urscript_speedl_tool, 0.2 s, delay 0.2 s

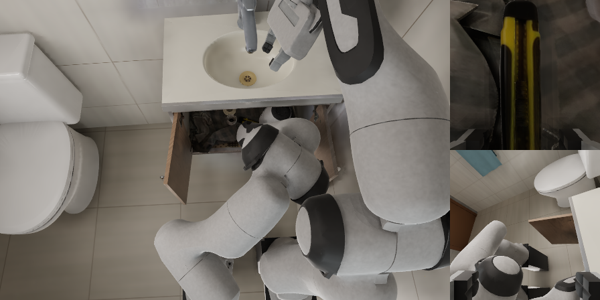R 85 489 376, -48 74 -48, -6 52 85, 78. L 152 1164 518, -9 97 23, 34 -19 92, 54. Camera 1199, -2 94 33, 100 2 0

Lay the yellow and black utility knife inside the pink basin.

speedl(in_tool([0.000, 0.000, 0.000, 0.00, 0.00, 0.00]), a=5) # right
rq_move(0) # right
speedl(in_tool([-0.002, -0.002, 0.000, 0.00, 0.00, 0.02]), a=5) # left
rq_move(67) # left
